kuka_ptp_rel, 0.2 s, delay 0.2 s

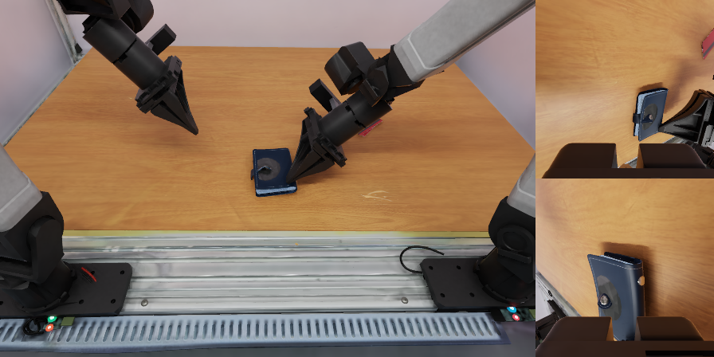R joints 32 100 44 -7 -38 43, 191 -31 32, -4 71 -70, -3 -70 -71, 0. L joints -12 94 62 -48 36 -21, 239 139 102, 0 -60 -80, 10 -80 59, 0. Camera -196 31 425, 70 -3 -71, -3 -100 2

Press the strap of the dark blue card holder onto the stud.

R: PTP_REL {A1 1.03, A2 1.45, A3 4.03, A4 -4.96, A5 1.14, A6 -5.29}
R: GRIP(10.1)
L: PTP_REL {A1 3.79, A2 0.65, A3 2.77, A4 -4.82, A5 -0.59, A6 4.97}
L: GRIP(0.3)
